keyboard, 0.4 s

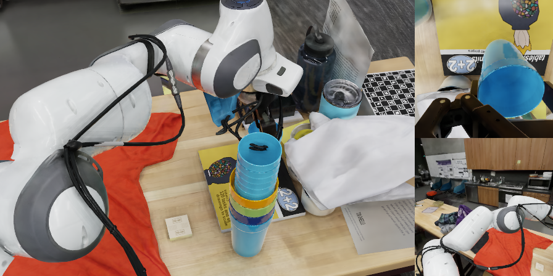R 119 822 717, 18 98 1, -21 3 98, 74. Camera 983, 0 76 65, 100 0 0

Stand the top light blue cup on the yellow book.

> d2 f14 w1 x39
